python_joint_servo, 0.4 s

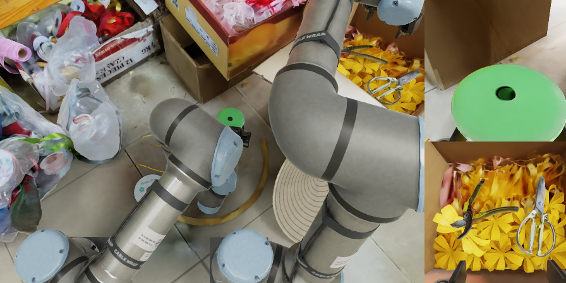R joints -110 -108 -80 -69 83 26, 579 -607 474, 17 -19 -97, -73 -68 0, 87. L joints -130 -161 -108 55 120 -18, 505 -207 62, 88 -9 -47, -11 -99 -1, 88. Camera -118 -168 1198, 44 2 -90, 1 -100 -2
right.servo_j([-1.920, -1.877, -1.400, -1.202, 1.456, 0.452])
right.gripper.move(0.087)
left.servo_j([-2.267, -2.809, -1.877, 0.966, 2.086, -0.313])
left.gripper.move(0.088)

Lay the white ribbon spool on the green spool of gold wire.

right.gripper.move(0.088)
left.servo_j([-2.304, -2.768, -1.955, 0.992, 2.116, -0.336])
